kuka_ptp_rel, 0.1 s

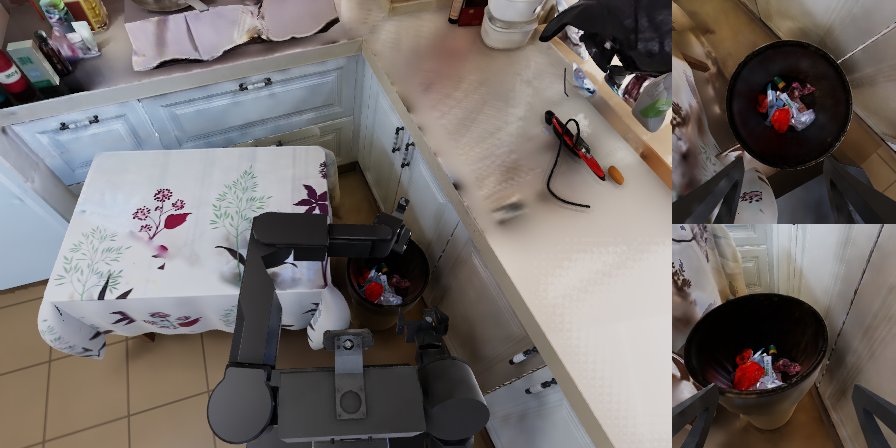R joints 31 6 -5 -134 -8 1 33, 286 -231 -77, 94 2 -34, 3 -100 1, 99. L joints 94 6 -95 85 102 61 -61, 456 -150 51, 29 -16 -94, -49 -87 0, 59. Camera -103 35 1054, 52 -2 -85, -3 -100 1

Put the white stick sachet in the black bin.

END
